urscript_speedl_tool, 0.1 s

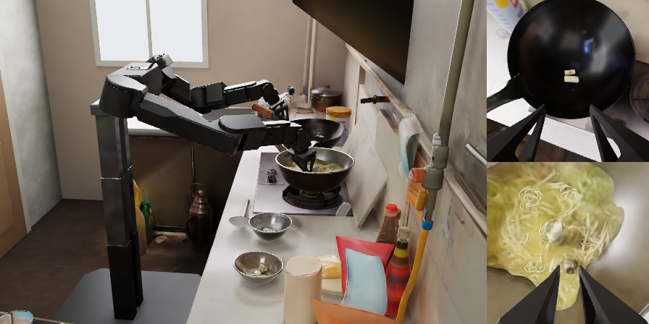R 243 691 1806, 29 94 17, 51 -1 -86, 28. L 188 604 2257, 52 84 12, 22 1 -98, 68. Camera 830, 0 34 94, 100 0 0

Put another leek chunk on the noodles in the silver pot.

speedl(in_tool([0.000, 0.000, 0.000, 0.00, 0.00, 0.00]), a=5) # right
rq_move(179) # right
speedl(in_tool([0.000, 0.000, 0.000, 0.00, 0.00, 0.00]), a=5) # left
rq_move(79) # left
